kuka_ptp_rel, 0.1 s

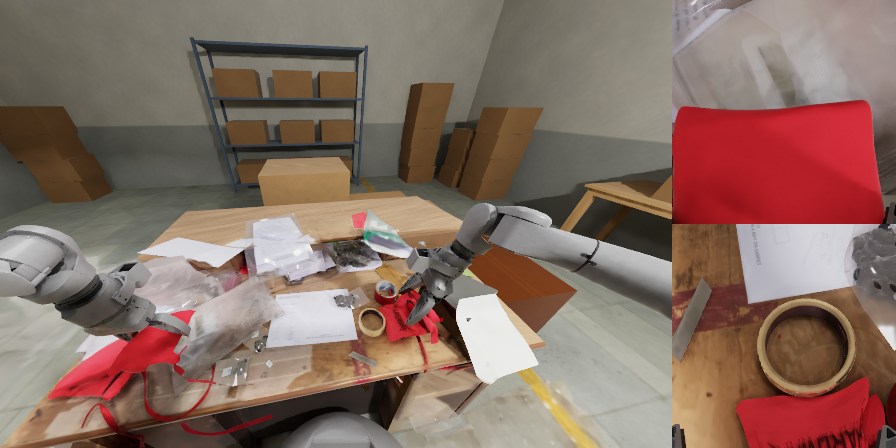R joints -18 -73 -37 -124 14 -46 73, 429 -199 145, 3 38 -93, 100 -8 0, 97. L joints 111 76 -63 -109 -141 72 59, 332 478 163, 21 3 -98, 16 -99 0, 111. Base. Camera 49 22 679, 85 0 -52, 0 -100 0

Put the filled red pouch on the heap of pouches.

R: GRIP(96.6)
L: PTP_REL {A1 0.06, A2 -0.09, A3 -0.08, A4 0.00, A5 0.00, A6 0.14, A7 0.00}
L: GRIP(100.2)
